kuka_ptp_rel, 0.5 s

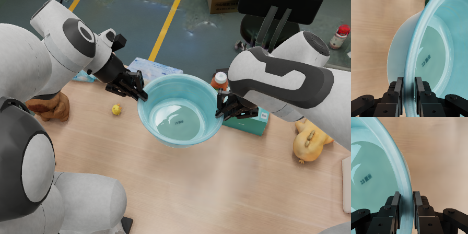R joints 42 -17 -19 -153 31 139 -46, 362 -24 225, -7 44 -90, 1 -90 -44, 12. L joints 11 -25 3 -157 -39 117 -12, 348 214 245, 2 -60 -80, 8 -79 60, 11. Camera -109 -14 968, 49 13 -86, 26 -97 0

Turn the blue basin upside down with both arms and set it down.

R: PTP_REL {A1 0.74, A2 8.18, A3 -8.90, A4 11.19, A5 8.69, A6 -22.31, A7 0.08}
R: GRIP(0.1)
L: PTP_REL {A1 0.27, A2 11.33, A3 3.66, A4 12.90, A5 0.30, A6 -18.33, A7 -9.37}
L: GRIP(0.0)
